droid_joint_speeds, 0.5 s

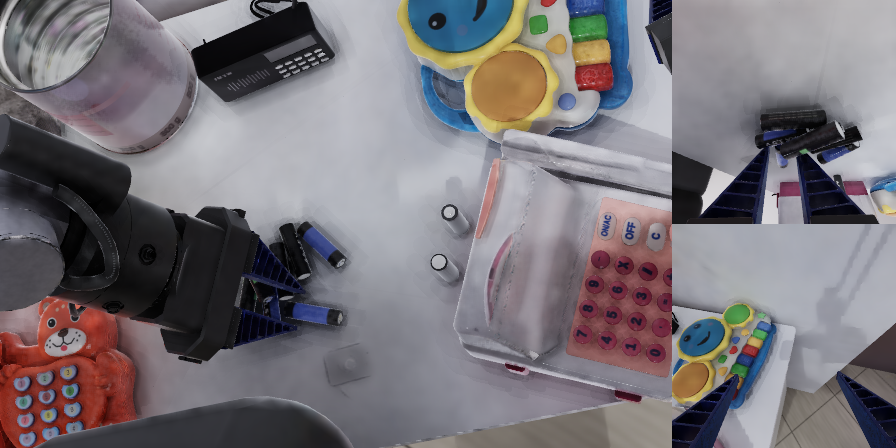R joints -17 -47 -29 -132 -60 91 -82, 436 -326 152, 78 20 -59, 25 -97 0, 103. L joints -61 59 -47 -113 96 81 -41, 295 68 15, -15 -36 -92, 92 -38 0, 30. Camera 93 -200 835, 30 24 -92, -16 -94 -30

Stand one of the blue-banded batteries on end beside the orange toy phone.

[0.00, 0.00, 0.00, 0.00, 0.00, 0.00, 0.00, 0.00, 0.00, -0.01, -0.01, 0.01, 0.00, 0.00, 0.02, 1.00]
